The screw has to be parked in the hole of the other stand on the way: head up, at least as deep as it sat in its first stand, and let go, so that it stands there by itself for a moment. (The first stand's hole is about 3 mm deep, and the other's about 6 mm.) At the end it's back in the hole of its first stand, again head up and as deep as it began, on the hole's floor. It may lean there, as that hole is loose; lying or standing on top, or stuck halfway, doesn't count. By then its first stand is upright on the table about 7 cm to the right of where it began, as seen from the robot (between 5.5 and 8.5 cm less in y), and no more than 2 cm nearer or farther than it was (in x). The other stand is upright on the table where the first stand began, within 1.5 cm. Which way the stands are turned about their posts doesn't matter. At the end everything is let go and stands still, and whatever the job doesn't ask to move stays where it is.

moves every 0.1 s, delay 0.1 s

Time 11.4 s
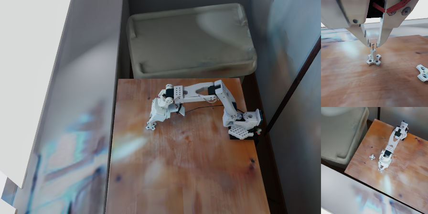C555 R492723388460592501495499400014

hold
hold
R500492501
R500484502
R504482515501503499500
R509484530502505499500
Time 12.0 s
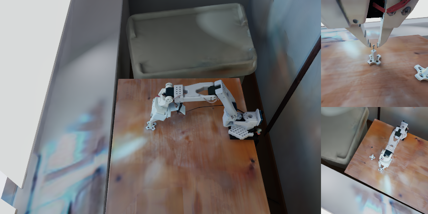C555 R493721388463593501494499400014

R515490542504506498506
R521495546505505497506
R523499541504506496506
R522498536503506497500
R517504525502504497500
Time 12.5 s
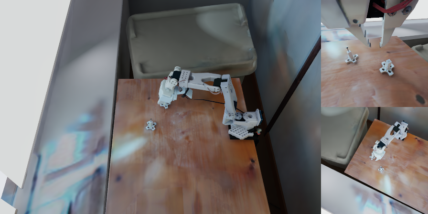C555 R502718407467594510484505401021

R513510518502503498500
R507512509
R503510505501499499500
R501506502
R501501502
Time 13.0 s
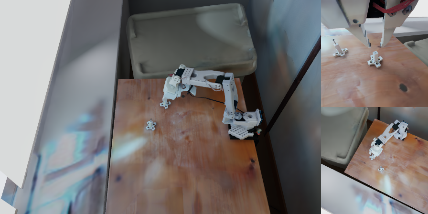C555 R505721413469594513482507402021

R501501502
R501501502
R501501502
R501500502
hold
hold
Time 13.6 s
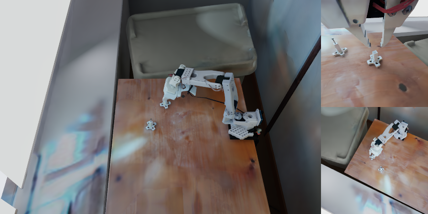C555 R505722413469594513482508402021

hold
hold
R501505499
R503511497
R503513497
R501511498500499500500
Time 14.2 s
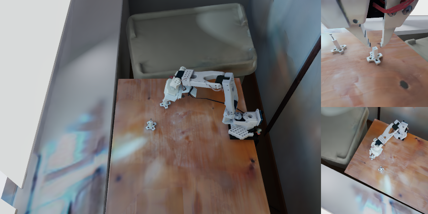C555 R506725413470594513482508402021

R500508501
R503507502
R502503502500500500478
R501501501500500500478
R500500500500500500487
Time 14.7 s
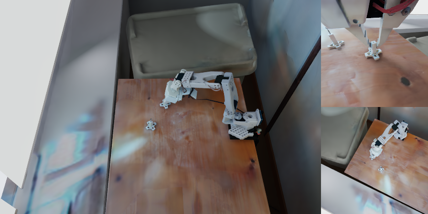C555 R507728413470594513483508402013

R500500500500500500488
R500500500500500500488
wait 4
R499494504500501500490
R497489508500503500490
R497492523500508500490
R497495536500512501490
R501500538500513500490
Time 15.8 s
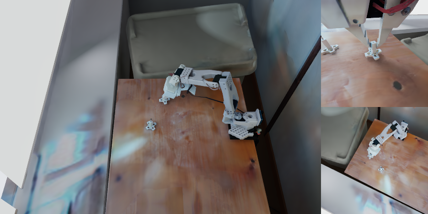C555 R506725419471595515476508403012

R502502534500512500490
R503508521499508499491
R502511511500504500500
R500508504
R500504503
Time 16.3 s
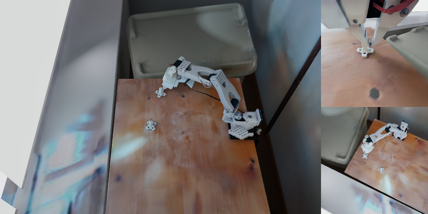C555 R507728431474595519463508407000

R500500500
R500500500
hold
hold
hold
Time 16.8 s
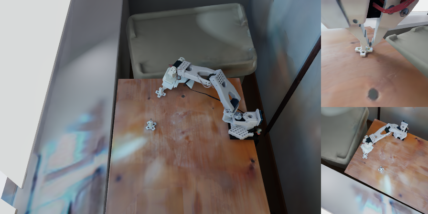C555 R507729432474595519463508408000

hold
R503490498500501500514
R506481497500501500506
R495481491499502502516
R484486485498502504512
R483494487499501503515
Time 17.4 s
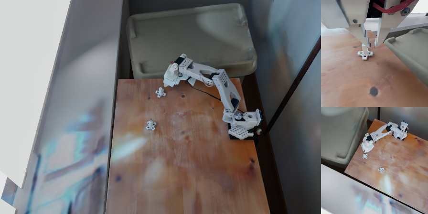C555 R507723430473594519461508408011

R488501488498500501508
R495503493498501500505
R497501496
R499500498
R499500498
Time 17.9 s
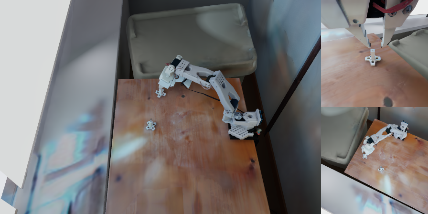C555 R503722427471594518461506408023

R499500498
R499501497
R500500498
hold
hold
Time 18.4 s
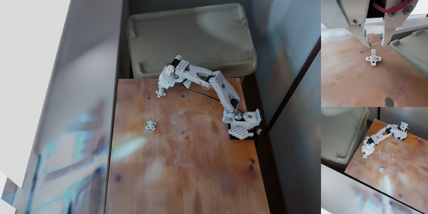C555 R502722427471594518461505408023

hold
R500506499
R499511499
R500513499
R500512500
R502509502500500500492
R503507504501500500492
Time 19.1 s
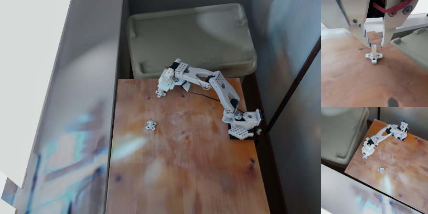C555 R502726427470594518461505408022

R503504503500499499479
R502501502500499499483
R501500501500500500491
R501502500500500500491
R501501501500500500491
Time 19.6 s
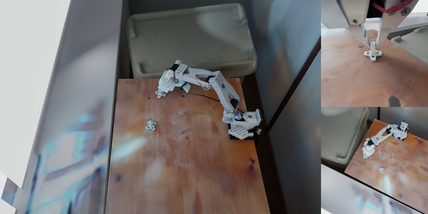C555 R502728427470594518461505408010

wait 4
R501496502
R502491503
R507494509500504500491
R511497516500507501491
R509501513500506501491
R504504507500503501491
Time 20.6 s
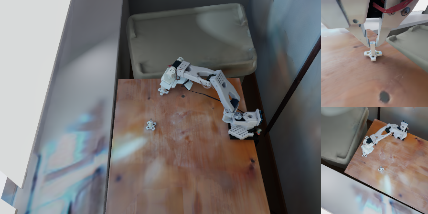C555 R505727430472594519455505411010

R502505503
R502504503
R502502502
hold
hold
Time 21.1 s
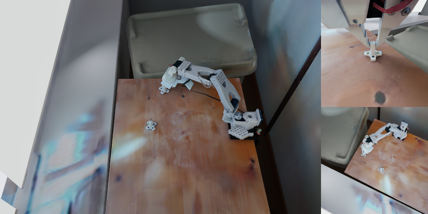C555 R506728432471594521454505412010

hold
hold
R500501500500500500514
R500501500500500500505
hold
hold
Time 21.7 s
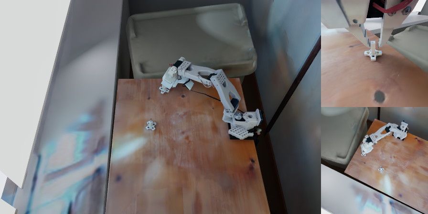C555 R506728432472594521453505412016

hold
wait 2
R498499497500500500509
R495499494499500501509
R496500495499500501507
R498500497
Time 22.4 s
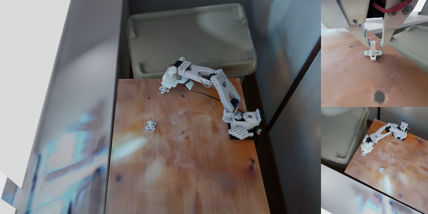C555 R506728432472594521453505412022

R498499497
R498500497
R499500498
R499500498
R499500498
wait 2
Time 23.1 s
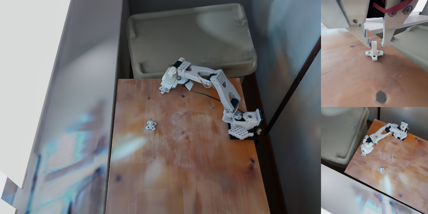C555 R506728431471594520454505411023

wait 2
R500491500
R501483501
R494474493501495500500
R488469485501491500500
R478481463501481500500
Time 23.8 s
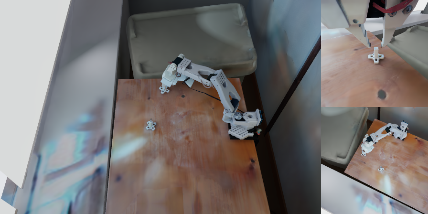C555 R505721429473595518457505410023

R473496446501473499500
R477500439501470498500
R483499443502472498500
R489499451501477499500
R492500456501480499500
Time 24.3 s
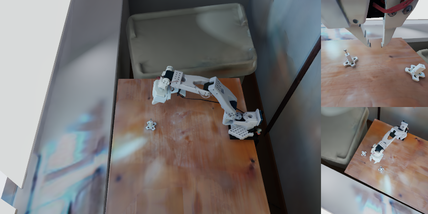C555 R494718403469595507496506400023

R495499464501483500500
R498500469501485499500
R500503481501490500500
R500505489501494500500
R500503496
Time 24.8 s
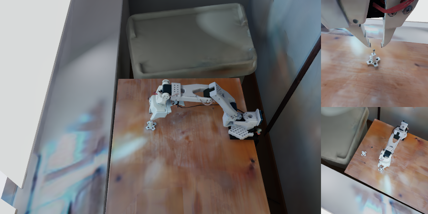C555 R493719388469595501519507402023

hold
hold
hold
hold
hold
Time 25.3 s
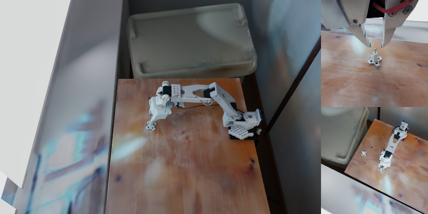C555 R493720387469595501521507402023

hold
R499505502501496499500
R499510503503493498500
R499513503503490497500
R500515502504487496500
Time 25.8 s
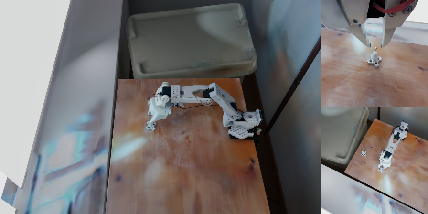C555 R493721387470595501529510405023

R500517501503490497500
R499515501502494498500
R501511503501498498493
R501508505500500499493
R500504504500501499478
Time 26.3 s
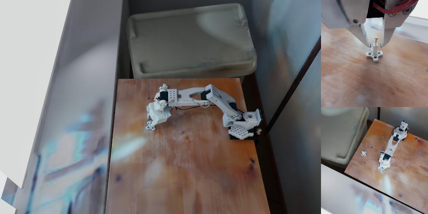C555 R492727387473596501543513410020

R500502503500501499482
R501502503500501499490
R502502502500501499490
R501502502500501499490
R501501502
R501502502
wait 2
R501494504
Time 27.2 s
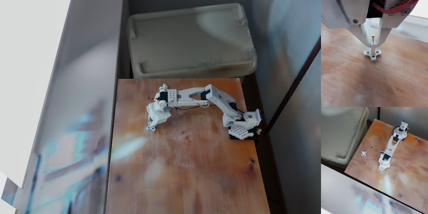C555 R492728387473596501542513410011

R501488506500502500490
R507490521500508500490
R511494535500514501490
R517496543500518501490
R520497543500518502490
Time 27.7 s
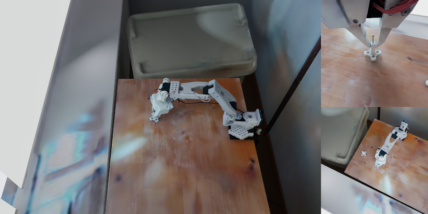C555 R496726398476597504529512405010

R521499537500516501490
R519500530500514501490
R511504517500508501490
R506507508500504501490
R502506503
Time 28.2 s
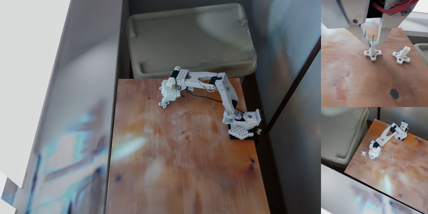C555 R505727414477597510507512401010

R501503502
R500502500
R500501499
hold
hold
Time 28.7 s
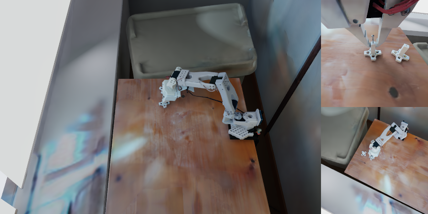C555 R505728414476596511506513401010

R500501499500499500514
hold
hold
R499500500500500500494
R499500500500500500491
R500500500500500500493
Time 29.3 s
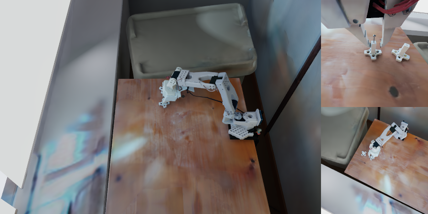C555 R505728414476597511506512401018

hold
hold
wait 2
R499498496500500501509
R498498493499500501509
R499499494499500500507
